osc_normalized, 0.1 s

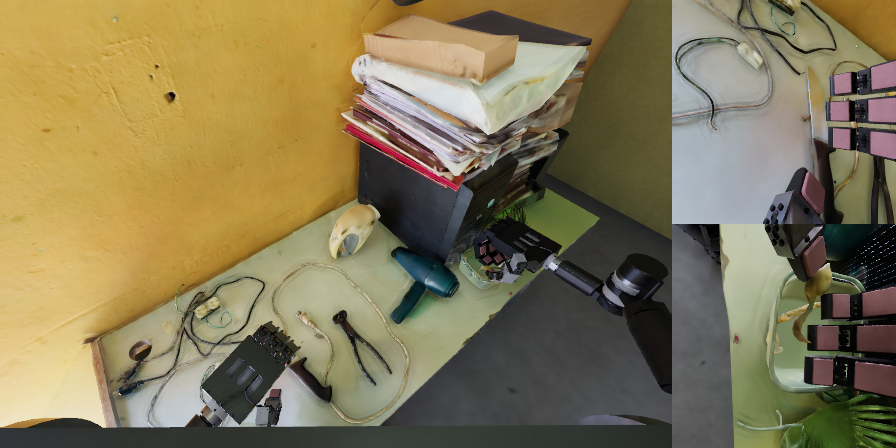R 661 -460 85, 1 90 -43, 89 -21 -41, 20, tips -24 92 161, -21 120 149, -34 133 119, -37 151 93. L 349 146 76, 1 -83 -56, -98 -12 17, 59, tips -24 -98 158, -22 -158 170, -28 -179 146, -26 -199 119. Base. Camera 110 -1 901, 67 0 -74, 0 -100 0

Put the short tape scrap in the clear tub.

[-0.004, 0.002, -0.044, 0.028, 0.067, 0.013, 0.66, 0.000, 0.000, 0.000, 0.000, 0.000, 0.000, 0.000, 0.000, 0.000, 0.000, 0.000, 0.000, 0.000, 0.000, 0.000, 0.000, 0.000, 0.000, 0.04, 0.000, 0.000, 0.000, 0.000, 0.000, 0.000, 0.000, 0.000, 0.000, 0.000, 0.000, 0.000, 0.000, 0.000, 0.000]
